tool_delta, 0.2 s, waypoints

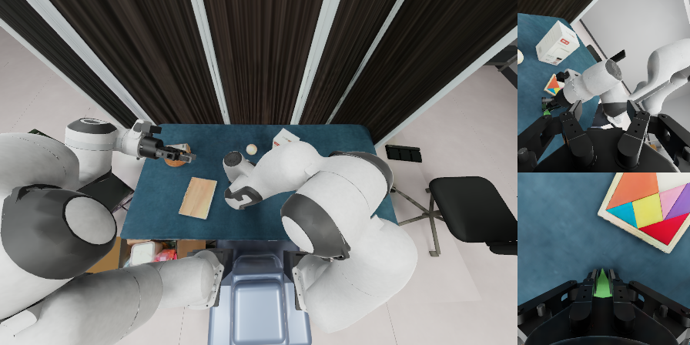R -94 858 290, 0 100 0, 68 0 -74, 17. L -251 535 293, 94 29 -15, 16 -81 -57, 68. Camera 879, 0 92 40, 100 0 0

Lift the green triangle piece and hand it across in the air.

R499506497499500500483 L500500500500500500499
